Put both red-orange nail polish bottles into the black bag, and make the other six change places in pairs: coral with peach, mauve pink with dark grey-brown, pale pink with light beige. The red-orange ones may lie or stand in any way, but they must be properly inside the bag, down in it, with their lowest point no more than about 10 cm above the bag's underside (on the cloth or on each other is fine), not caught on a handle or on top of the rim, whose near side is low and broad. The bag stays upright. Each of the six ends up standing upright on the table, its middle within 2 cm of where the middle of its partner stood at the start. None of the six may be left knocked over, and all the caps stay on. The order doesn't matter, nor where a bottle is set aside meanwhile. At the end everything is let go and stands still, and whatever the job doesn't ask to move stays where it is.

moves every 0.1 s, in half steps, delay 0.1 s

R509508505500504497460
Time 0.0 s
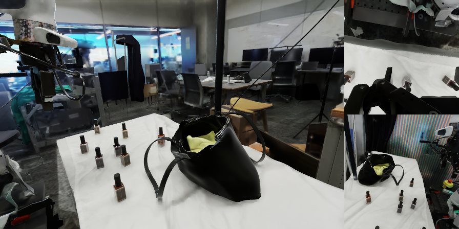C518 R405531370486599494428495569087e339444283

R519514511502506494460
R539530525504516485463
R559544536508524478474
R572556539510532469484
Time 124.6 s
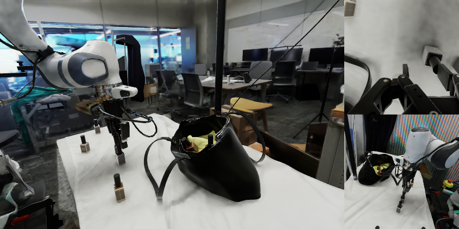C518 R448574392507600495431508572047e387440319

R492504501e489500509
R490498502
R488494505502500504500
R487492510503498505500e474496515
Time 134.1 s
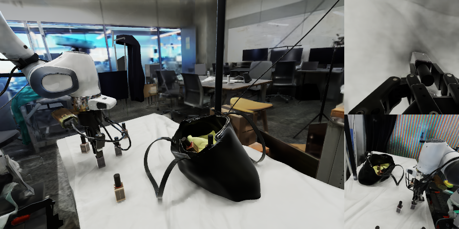C518 R426581392500600500431500572033e363440329

R501478506500500500509
R499460507
R499436507
R498418509
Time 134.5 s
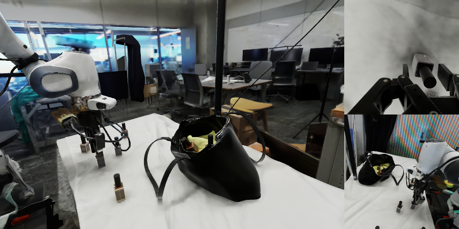C518 R426580391499600499432500573047e361440329

R495410506
R492410504
R487408497
R485404493
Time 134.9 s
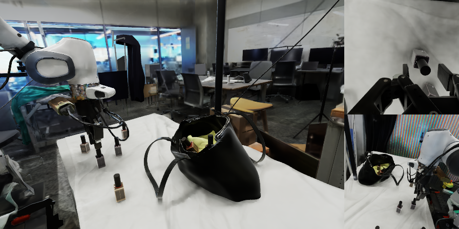C518 R426570390499600498432501573046e350441327

R474404481506496499500
R465404473506496499500
R462434474506496499500
R467464477507496498500
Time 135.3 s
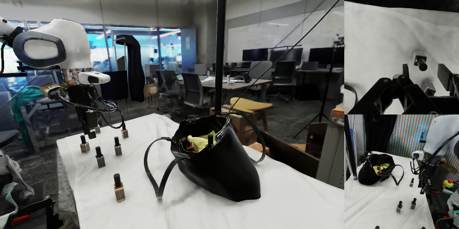C518 R424560387499600497432502573046e339443324

R471490481506496499500
R474502484506496502500
R478506489507498504500
R480504493507498504500
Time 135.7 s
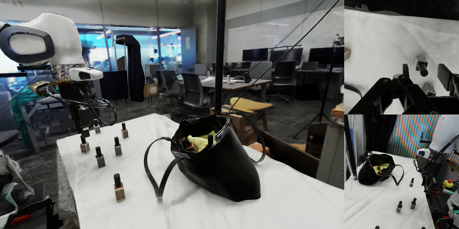C518 R421557383501600496432504573046e330446321

R480504496509496502500
R483500502509496502500
R485496506509496502500
R489492509510496501500
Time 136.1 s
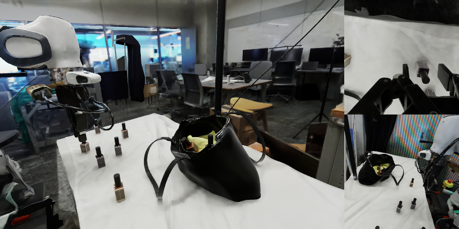C518 R420559380500600496432503573046e329447321

R491492514510496501500
R491492514510496501500
R491492514510496501500
R494492510507498501500
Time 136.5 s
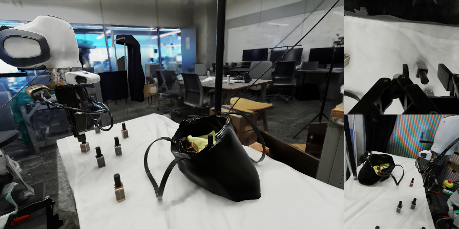C518 R419559381500600497432502573046e329447320

R498494506
hold
hold
hold
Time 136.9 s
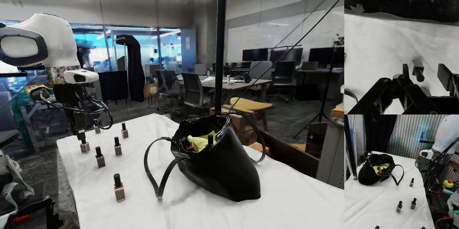C518 R419558382500600500431500572046e328447319

hold
hold
hold
hold
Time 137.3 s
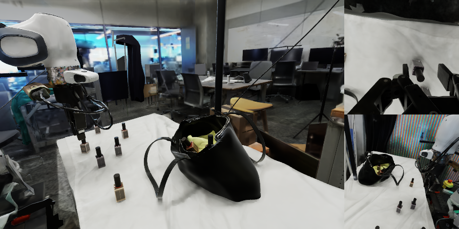C518 R419558382500600500431500572046e328447319

hold
hold
hold
hold
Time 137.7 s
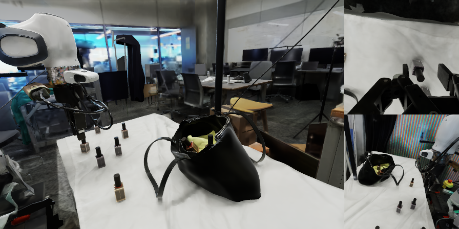C518 R419558382500600500431500572046e328447319

hold
hold
hold
hold
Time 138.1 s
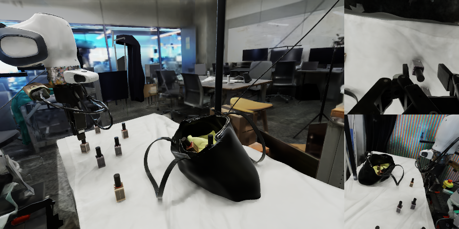C518 R419558382500600500431500572046e328447319

done
